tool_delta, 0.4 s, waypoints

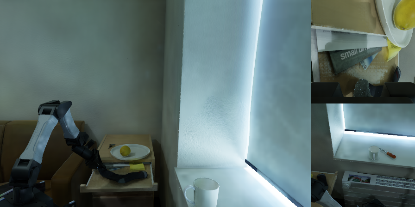R -300 532 1141, 68 67 30, 70 -72 2, 18. Camera 568, 0 14 99, 100 -1 0

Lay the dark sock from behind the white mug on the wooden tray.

R497497502500499500482
